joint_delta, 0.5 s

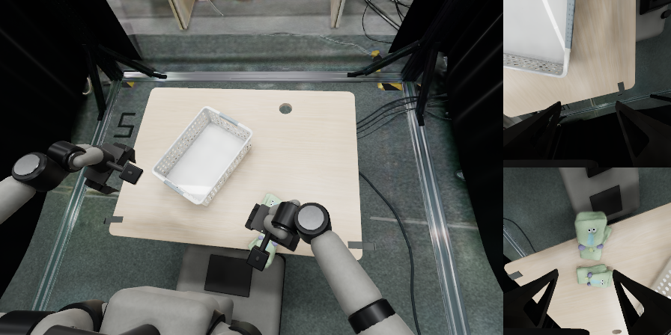R joints -92 90 -89 -132 -10 -38 -73, 271 -192 96, -8 2 -100, 33 94 0, 89. L joints -92 87 -76 -127 7 16 -83, 370 251 156, 0 0 -100, -97 26 0, 89. Torso joints 280. Base. Camera 179 -212 801, 36 14 -92, 13 -99 -10

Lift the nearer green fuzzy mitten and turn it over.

R502500499500487502504499 L500500500500500500500499 B504501500
